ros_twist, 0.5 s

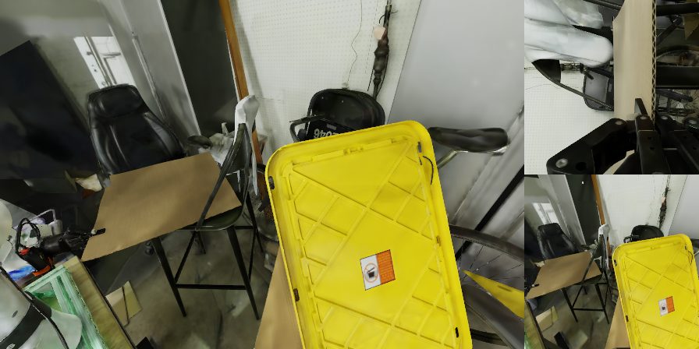R 204 348 -47, 86 -51 -2, -4 -2 -100, 2. Camera 200 -497 544, 61 54 -58, 62 -78 -8

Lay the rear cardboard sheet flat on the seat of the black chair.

twist: {linear: {x: -0.002, y: 0.000, z: 0.000}, angular: {x: 0.00, y: 0.00, z: 0.00}}
gripper: {position: 0.000}
